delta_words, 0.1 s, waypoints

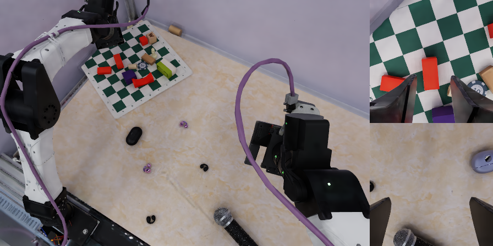R 216 562 158, 16 81 56, 97 0 -26, 87. L -249 644 587, -18 74 65, 96 -3 29, 37. Camera 753, 1 92 40, 100 -1 0

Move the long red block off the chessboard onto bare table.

R left 1 near 1 tipright 1 L left 2 down 39 near 7 tipnear 2 ccw 2 tipleft 1
